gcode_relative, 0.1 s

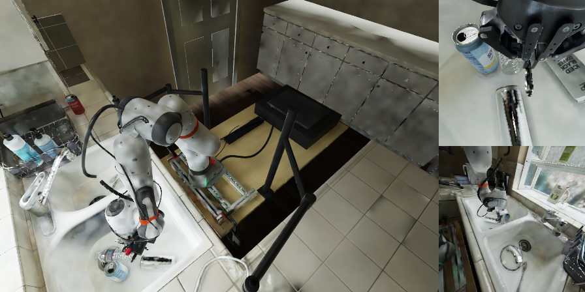R 447 103 -160, 11 6 -99, -79 -59 -13, 9. Camera 321 574 918, -41 -50 -77, -77 63 0

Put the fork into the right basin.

G91 G1 X0.0 Y-0.2 Z-0.4 A0.0 B0.0 C0.0 S0.0
